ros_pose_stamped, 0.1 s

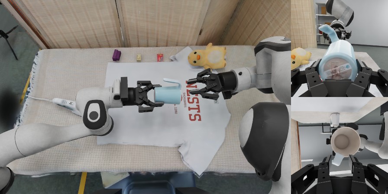R 489 -198 237, -8 99 -12, -100 -8 3, 36. L 467 -66 208, 5 -100 -8, -100 -6 6, 67. Camera 185 -22 842, 40 2 -92, -1 -100 -3
right_pose: {position: {x: 0.4888, y: -0.1981, z: 0.2372}, orientation: {x: -0.543, y: 0.513, z: 0.496, w: 0.442}}
right_gripper: {position: 0.0358}
left_pose: {position: {x: 0.4673, y: -0.0662, z: 0.2075}, orientation: {x: 0.550, y: -0.490, z: 0.476, w: 0.481}}
left_gripper: {position: 0.0673}

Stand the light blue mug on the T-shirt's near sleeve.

right_pose: {position: {x: 0.5094, y: -0.1916, z: 0.2309}, orientation: {x: -0.535, y: 0.488, z: 0.509, w: 0.465}}
right_gripper: {position: 0.0360}
left_pose: {position: {x: 0.4879, y: -0.0491, z: 0.2236}, orientation: {x: 0.510, y: -0.491, z: 0.508, w: 0.490}}
left_gripper: {position: 0.0274}
